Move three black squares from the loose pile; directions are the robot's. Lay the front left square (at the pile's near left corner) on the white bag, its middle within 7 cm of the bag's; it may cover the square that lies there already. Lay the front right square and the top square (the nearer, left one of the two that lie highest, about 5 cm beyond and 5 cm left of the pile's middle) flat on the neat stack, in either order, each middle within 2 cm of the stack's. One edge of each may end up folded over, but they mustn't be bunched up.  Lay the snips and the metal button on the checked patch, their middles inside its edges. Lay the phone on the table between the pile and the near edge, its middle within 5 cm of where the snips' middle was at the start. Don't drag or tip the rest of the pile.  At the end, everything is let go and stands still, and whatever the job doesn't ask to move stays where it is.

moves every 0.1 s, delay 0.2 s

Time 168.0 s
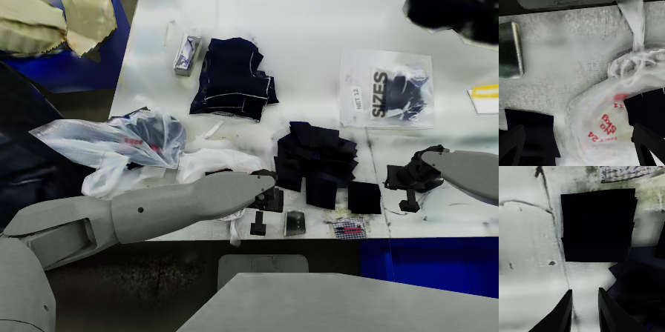C569 R608701312500600501401500511021e659581241 L500699296498600500400498509090e401621260 E500569

done
